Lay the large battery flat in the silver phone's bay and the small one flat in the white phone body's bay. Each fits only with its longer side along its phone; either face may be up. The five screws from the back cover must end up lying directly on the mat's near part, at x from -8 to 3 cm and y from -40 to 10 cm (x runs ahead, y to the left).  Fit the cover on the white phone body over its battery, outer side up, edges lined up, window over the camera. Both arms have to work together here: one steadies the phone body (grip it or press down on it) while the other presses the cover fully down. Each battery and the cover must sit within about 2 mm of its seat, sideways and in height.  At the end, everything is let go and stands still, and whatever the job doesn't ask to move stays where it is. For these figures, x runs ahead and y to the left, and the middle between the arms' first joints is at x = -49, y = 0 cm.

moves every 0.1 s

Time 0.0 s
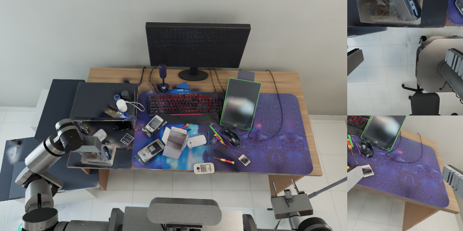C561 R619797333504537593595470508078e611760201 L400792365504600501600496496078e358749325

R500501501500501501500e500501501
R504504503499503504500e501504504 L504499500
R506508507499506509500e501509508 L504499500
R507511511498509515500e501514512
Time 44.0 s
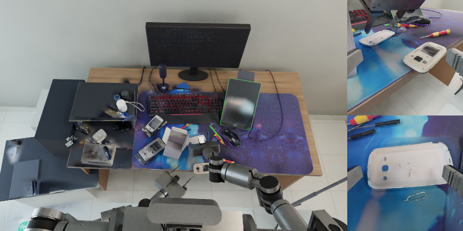C561 R528843401478576562597511521079e591761318 L512833357566524572574500432079e408791281

R499501503503495498500
R499502502503496499500
R499501503503497499500
R499501502502497498500e500497503
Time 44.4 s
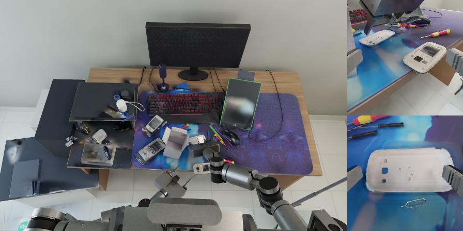C561 R528844402477574564596508526079e591761318 L512833357566524572574500432079e408791281

R499501502502497499500e500497503
R499500503503496499500
R500501502503496498500
R500501502502497498500
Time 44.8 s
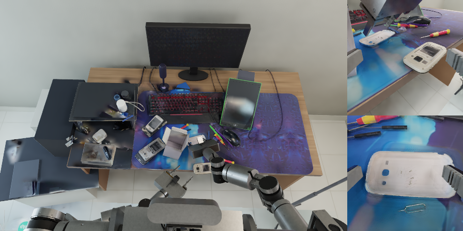C561 R528844403475572565595504532079e591761318 L512833357566524572574500432079e408791281

R499501502502497499500
R499501502502497499500
R499502501502497499500
R499501502503497499500
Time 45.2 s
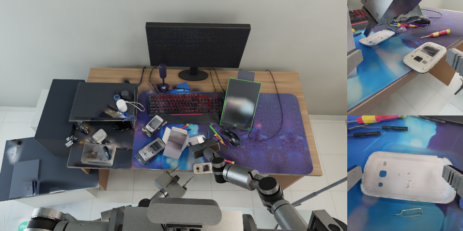C561 R528844404473570566593502536079e590761317 L512833357566524572574500432079e408791281

R499501502503496498500
hold
hold
hold
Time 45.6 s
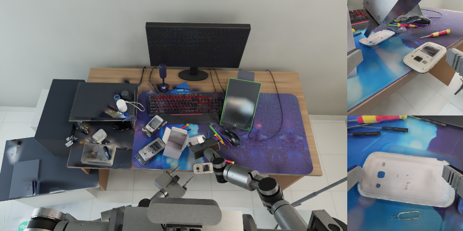C561 R528844405473569567592500538079e590762317 L512833357566524572574500432079e408791281

hold
R501502499
R502503499
R501504500
R501503500
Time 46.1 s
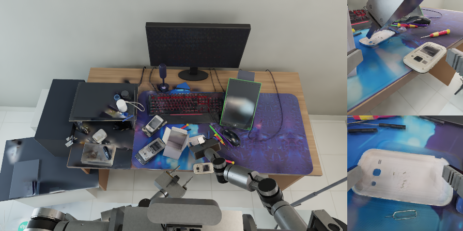C561 R529846405473569567592499538079e590763316 L512833357566524572574500432079e408791281

R501503499
R501503499
R500502499
R500502500
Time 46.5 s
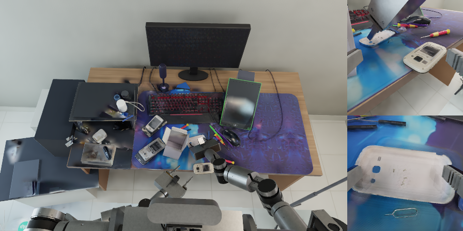C561 R529847405473569567592499538079e590763316 L512833357566524572574500432079e408791281

R500502500
R500502499
R500503499
R500503500
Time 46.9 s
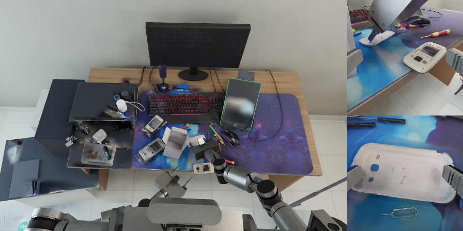C561 R529848405473569567592499538079e589764315 L512833357566524572574500432079e408791281

R499502500e497497502
R499502500e498497502
R501502501
R500502500
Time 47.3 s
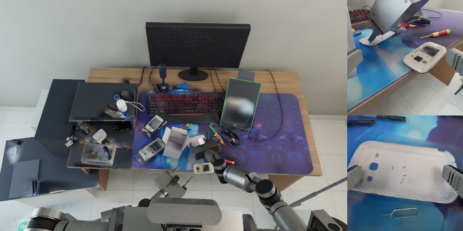C561 R529849405473569567592499538079e588763315 L512833357566524572574500432079e408791281

R500502500
hold
hold
hold
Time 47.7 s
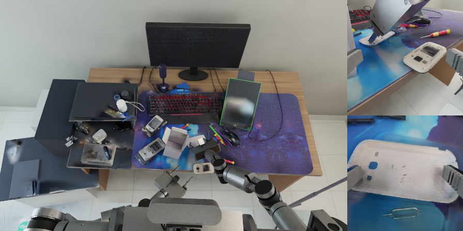C561 R529849405473569567592499538079e587764315 L512833357566524572574500432079e408791281

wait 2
R500501500
R500502500
R500502500
R498501498
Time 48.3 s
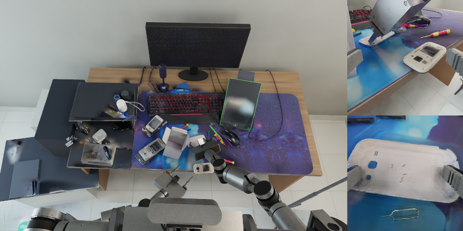C561 R529850405473569567592499538079e586764314 L512833357566524572574500432079e408791281

R496501496
R495501495
R495500495
R495500494e501497504
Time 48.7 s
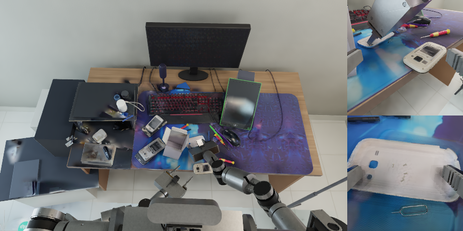C561 R526849403473569567593500538078e586764314 L512833357566524572574500432079e408791281

R497501496
R498500498
R497500497
R498500498
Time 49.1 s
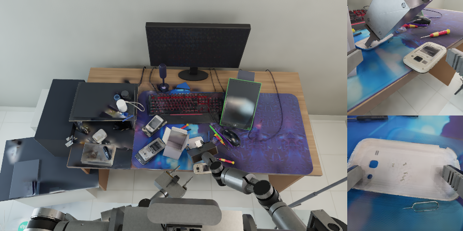C561 R525849402473569567592499538078e586763315 L512833357566524572574500432079e408791281

R499494499
R500488500
R502486502
R501490501
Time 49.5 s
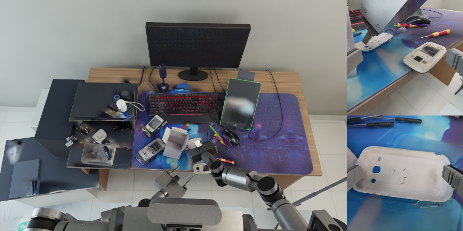C561 R524846400472569566592500539078e590761318 L512833357566524572574500432079e408791281

R501496501
hold
hold
hold
R504500501499502502500e504501501
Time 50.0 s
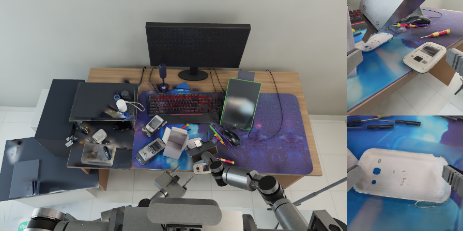C561 R525845400472569566592500538078e592761318 L512833357566524572574500432079e408791281

R513500504498507507500e514503501
R523499508497512512500e525505501
R529496510497513515500e531506500
R528494510498512514500e530505499
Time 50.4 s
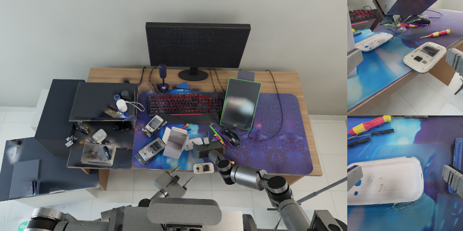C561 R534843404471566569596519522078e600762319 L512833357566524572574500432079e408791281

R520496507499508508500e519503499
R508499502500503503500e507501499
hold
hold
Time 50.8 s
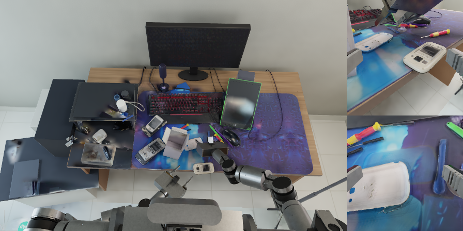C561 R537842405471565570595525517078e604763318 L512833357566524572574500432079e408791281

hold
hold
R500502500500500500460
R500504500500500500460
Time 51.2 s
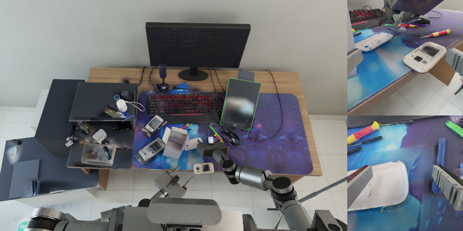C561 R538843405471565570596524517050e604763318 L512833357566524572574500432079e408791281

R500505500500500500460
R500505499500500500470
R500504499500500500486
R500504499500500500495
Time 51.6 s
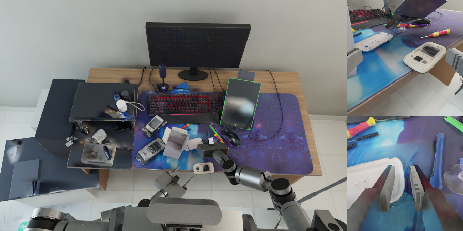C561 R538845405471565570596524517015e603764317 L512833357566524572574500432079e408791281

R500503500
R499503500
R499503500
R500502499
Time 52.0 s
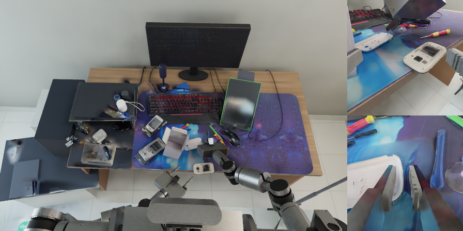C561 R538847405471565570596524517013e602765316 L512833357566524572574500432079e408791281

R500502499
R500502500
R500503500
R500503500
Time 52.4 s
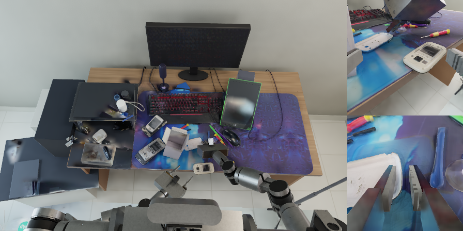C561 R538848404471565570596524517013e602766315 L512833357566524572574500432079e408791281

R500502499
R499502499
R500502500
R500502500
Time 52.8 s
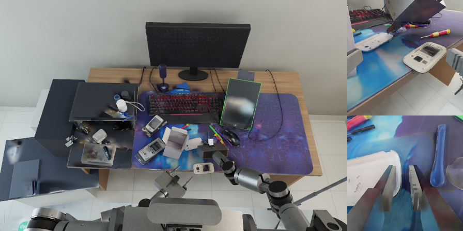C561 R538848404471565570596524517013e601766315 L512833357566524572574500432079e408791281

R500502500
hold
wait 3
R499500500
R498500499
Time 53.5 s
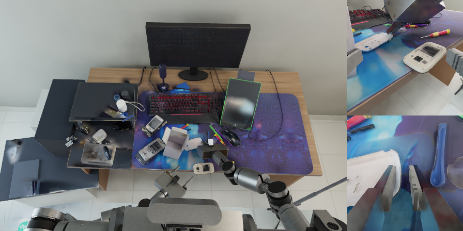C561 R538849404471565570596524517013e600766315 L512833357566524572574500432079e408791281

R497499499
R497499500
hold
hold
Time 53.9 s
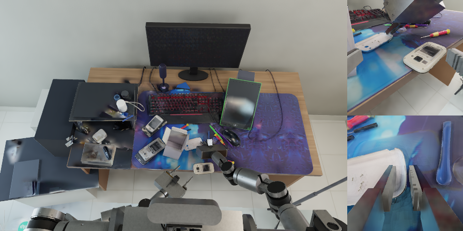C561 R537849404471565570595525517013e600766314 L512833357566524572574500432079e408791281

hold
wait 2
R500501500500500500494
R501502500500500500494
R501502501
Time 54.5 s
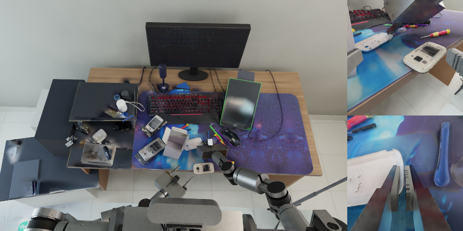C561 R538849404471565570596524517005e599766314 L512833357566524572574500432079e408791281

hold
hold
hold
hold
hold
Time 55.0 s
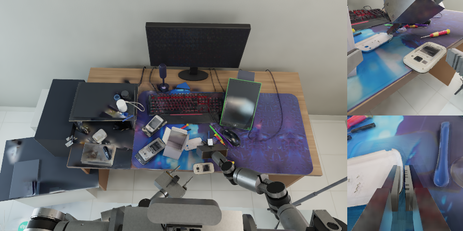C561 R538849404471565570596524517005e599767314 L512833357566524572574500432079e408791281

R500500500500500500495
R500500500500500500495
hold
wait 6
R500496500
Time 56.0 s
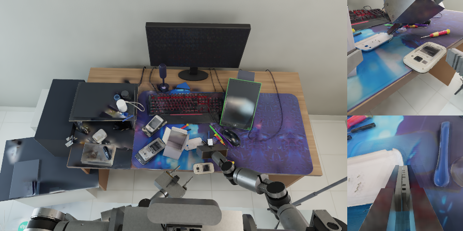C561 R538849404471565570596524517001e599767314 L512833357566524572574500432079e408791281

R500492500
R503489499
R506488498
R505492499
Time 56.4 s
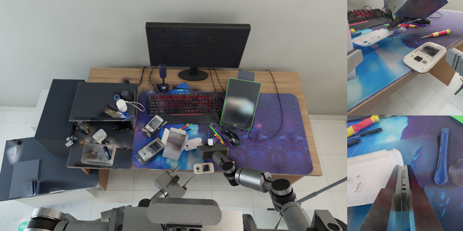C561 R537845403471565570595525517001e604765317 L512833357566524572574500432079e408791281

R503497500
hold
hold
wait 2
R502497498500497500499
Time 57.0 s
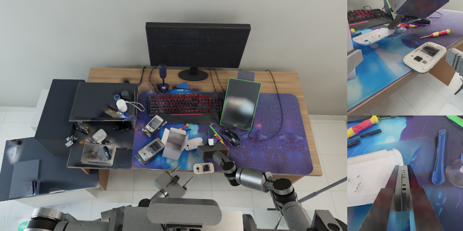C561 R538845402470565570595525518001e606764317 L512833357566524572574500432079e408791281

R503494495500494500499
R505493493500493499499
R505492491500492499499
R505493492500494500499
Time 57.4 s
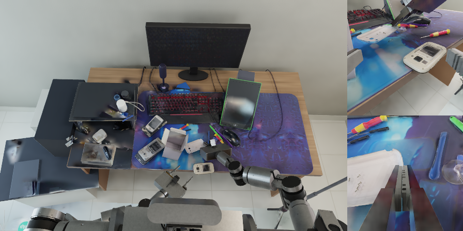C561 R539842399464565566593524527001e614762319 L512833357566524572574500432079e408791281

R504494492500494500499
R502493489500493500499
R503493489501492500499
R503494490501493500499
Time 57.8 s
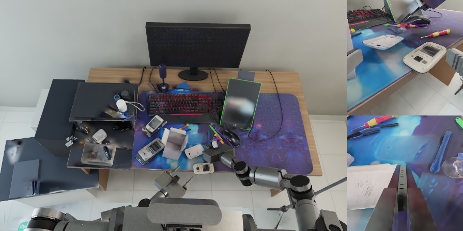C561 R540839395457565563590524536000e621760319 L512833357566524572574500432079e408791281

R501495489500494499500
R499495488500493499500
R499495488500493500500
R499496488500493500500
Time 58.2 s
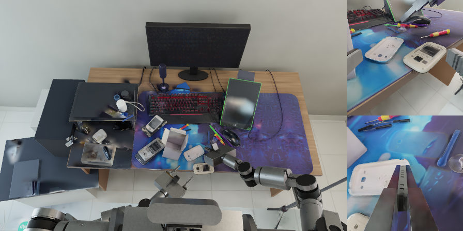C561 R539837389451565558585523546000e626758319 L512833357566524572574500432079e408791281

R500498493500496500500
R499498494500496500500
R496497491500495500500
R496498491500495499500
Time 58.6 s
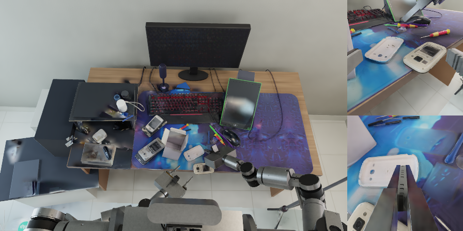C561 R538836386447565555583523551000e628757319 L512833357566524572574500432079e408791281

R497498492500495499500
R498498494500496500500e504501498
R498499495500497500500e503503497
R497500494500497500500
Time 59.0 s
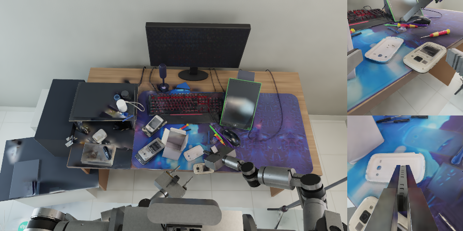C561 R537835384444565551579522557000e629756319 L512833357566524572574500432079e408791281

R497499495500497500500
R497499496500497500500
R497500496
R497500496500498500500
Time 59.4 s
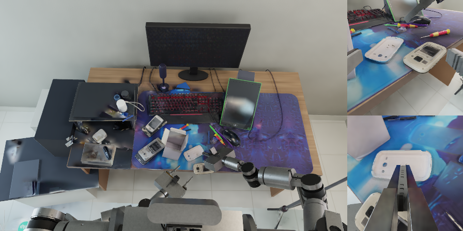C561 R536835382442565549577522560000e630756319 L512833357566524572574500432079e408791281

R497500496500497500500
R498500498
R498499498500498500500
R498499498
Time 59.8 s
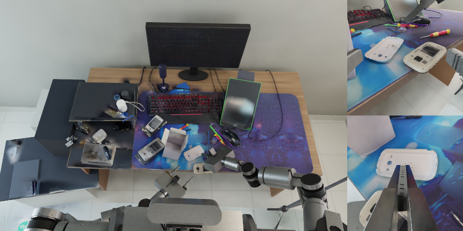C561 R534834380441565547575523562000e630756319 L512833357566524572574500432079e408791281

R499500498
hold
R499500498500499500500
R498500498
R498500499500498500500
R498500499
R498500498
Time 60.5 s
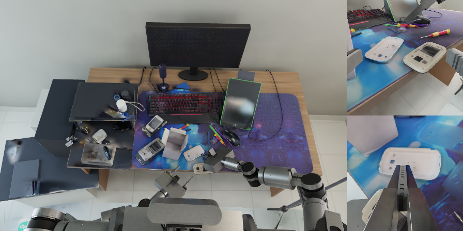C561 R534835379440566546573523564000e630756319 L512833357566524572574500432079e408791281

R498500498500499500500
R498500498
R498500498500498500500
hold
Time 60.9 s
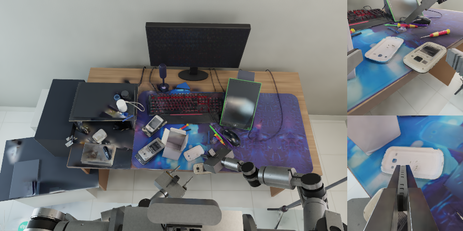C561 R533835379439566544572523566000e630755319 L512833357566524572574500432079e408791281

hold
hold
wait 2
R501503505500502500514
R503506510499505500512
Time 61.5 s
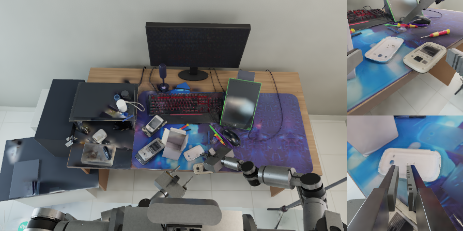C561 R533835380439565545573522565008e629756319 L512833357566524572574500432079e408791281

R503507511499506500500
R503507511499506500500
R502506510499505500500
R501504507500503500500
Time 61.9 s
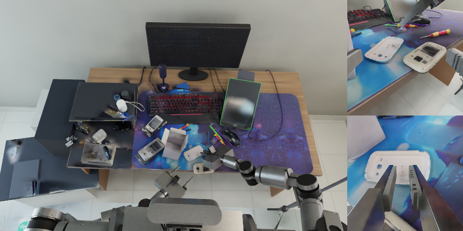C561 R535838385444566549578523559013e626758319 L512833357566524572574500432079e408791281

R501504507500504500500
R502506507499505500500
R501506506499505500500
R501505506499504500500
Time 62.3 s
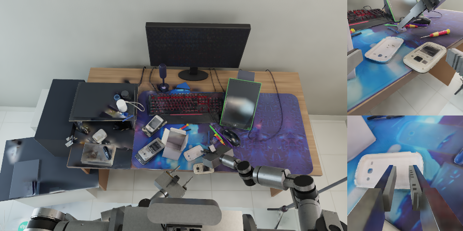C561 R536840388447567553582523553013e624759319 L512833357566524572574500432079e408791281

R501504506500504500500
R501504505500504500500
R501504504499503500500
R501503504
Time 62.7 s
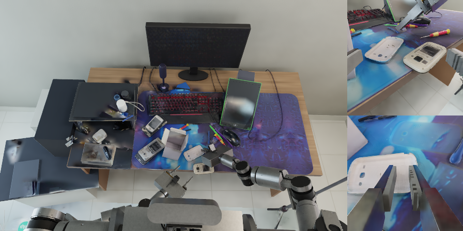C561 R537842390450567555584523549013e621761318 L512833357566524572574500432079e408791281

R500503503500503501500
R500503502500503501500
R500504502499502500500
R500503503499503500500
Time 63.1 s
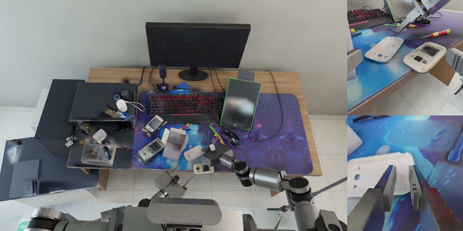C561 R537843391452567556586524546013e620762317 L512833357566524572574500432079e408791281

R500503501
R500502501500502500500
R501502502
R500502502500502500500
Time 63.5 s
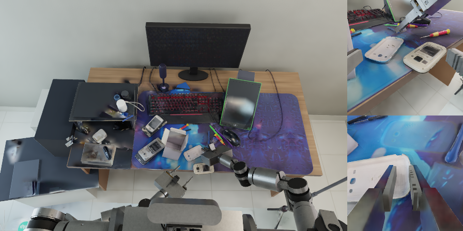C561 R537844392453567558587524543013e619763317 L512833357566524572574500432079e408791281

R500502502
R500502501
R500502501499502500500
R500502501
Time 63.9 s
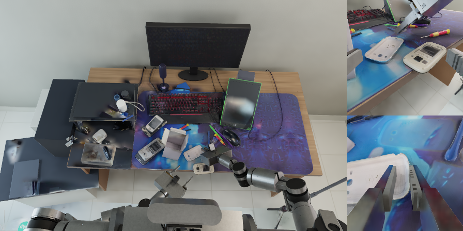C561 R537845392455568558588524541013e617763317 L512833357566524572574500432079e408791281

R500502501500502500500
R500502502
R500502502
R500501502500502500500
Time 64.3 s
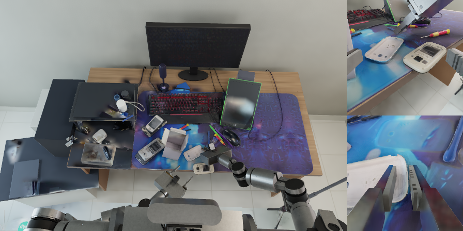C561 R537845394456567559589523539013e616764316 L512833357566524572574500432079e408791281

R500502501
hold
hold
hold
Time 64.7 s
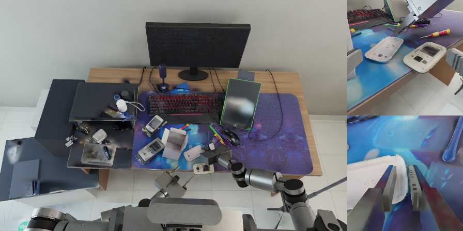C561 R537846394457568560590523538013e615764316 L512833357566524572574500432079e408791281

hold
R501501500
R501501499
R500502499
R500503500
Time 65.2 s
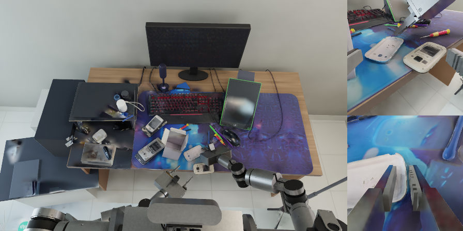C561 R537846393457567560590524538013e615765316 L512833357566524572574500432079e408791281

R501503500
R501502499
R501502499
R501502499
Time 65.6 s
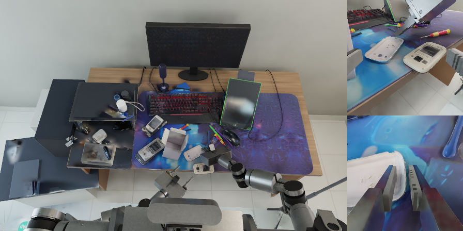C561 R538847393457567560589524538013e615765315 L512833357566524572574500432079e408791281

R501503499
hold
hold
hold
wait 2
